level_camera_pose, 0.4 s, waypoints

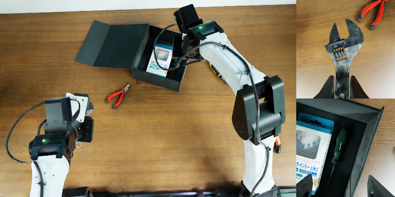R 122 816 485, -5 93 36, 99 8 -7, 58. L -204 794 228, 5 88 47, 99 0 -10, 16. Camera 924, 0 93 36, 100 0 0
R530704371495593536599508493058 L449699307505588547599500490016

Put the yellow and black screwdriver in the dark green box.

R564710364483595528589502546057 L449698307505588547599500490000
